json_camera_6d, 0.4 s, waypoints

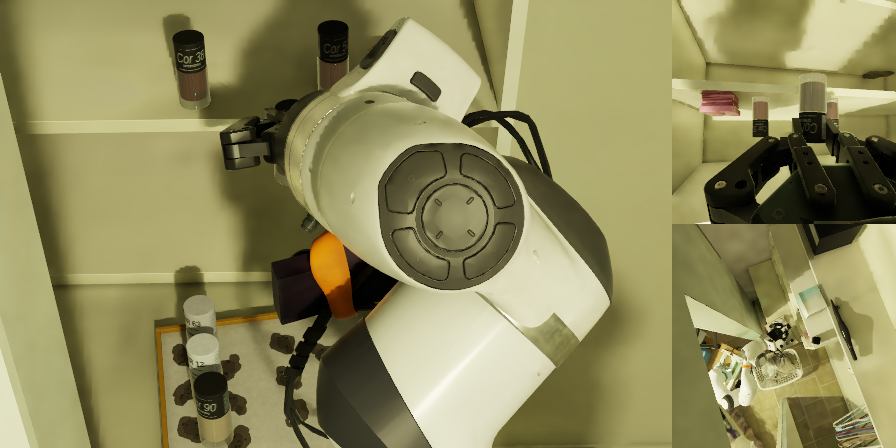R -33 -80 808, -26 -23 94, -96 18 -22, 26. Camera 1504, -1 -77 -63
{"arm": {"position": [-0.033, -0.080, 0.808], "rotation": [0.114, 0.957, 0.268, -0.959, 0.176, -0.222], "gripper": 0.026}}

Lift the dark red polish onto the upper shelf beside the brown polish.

{"arm": {"position": [-0.048, -0.146, 0.834], "rotation": [0.133, 0.957, 0.257, -0.957, 0.191, -0.219], "gripper": 0.000}}
